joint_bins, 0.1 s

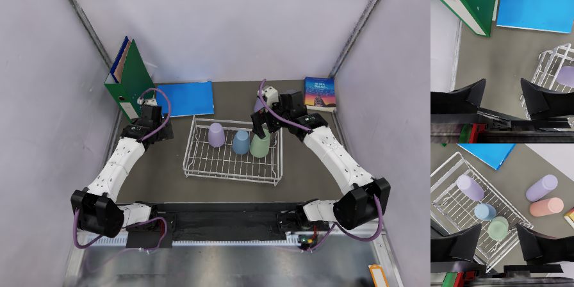R joints 20 76 70 -36 -14 -12, 332 -147 223, 59 48 -65, 62 -78 -2, 86. L joints -14 71 62 -41 -21 -19, 315 282 182, 65 21 -73, 25 -97 -6, 86. Camera -163 8 944, 49 4 -87, 0 -100 -4

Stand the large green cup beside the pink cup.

130 126 126 128 129 129 255 128 128 128 128 128 128 255
